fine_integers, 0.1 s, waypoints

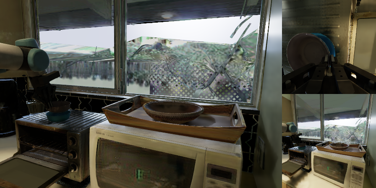R 560 200 349, 30 4 -95, -95 -12 -30, 4. Camera 25 -595 546, 86 48 -16, 49 -87 1
55967,20035,34933,-21674,19179,-2932,430

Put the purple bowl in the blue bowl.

55885,19987,33750,-21695,19198,-2899,34
